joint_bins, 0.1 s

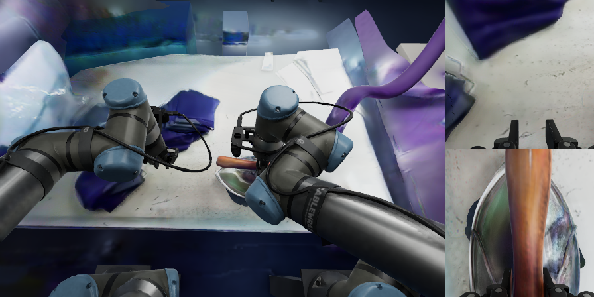R joints -42 -85 -127 -59 90 -35, 360 -105 116, 0 -1 -100, 99 -13 0, 31. L joints -85 -79 -131 -62 91 4, 360 205 126, -1 0 -100, 1 -100 0, 29. Camera 76 2 746, 49 2 -87, 2 -100 -1

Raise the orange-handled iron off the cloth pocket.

128 128 128 128 128 128 0 128 128 128 128 128 128 87
